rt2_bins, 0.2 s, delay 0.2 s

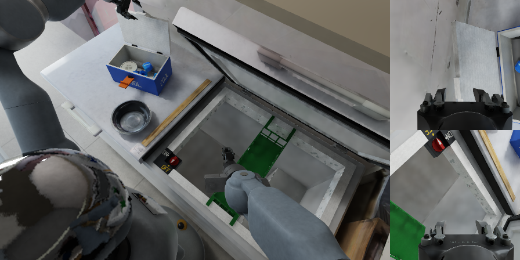R 408 -33 141, 46 42 -78, 54 57 62, 56. L 638 646 317, 63 13 -77, -76 -14 -64, 52. Camera 117 -136 883, 36 31 -88, 65 -76 0

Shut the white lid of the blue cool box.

0 128 128 128 128 128 128 117 119 124 119 128 123 128 155
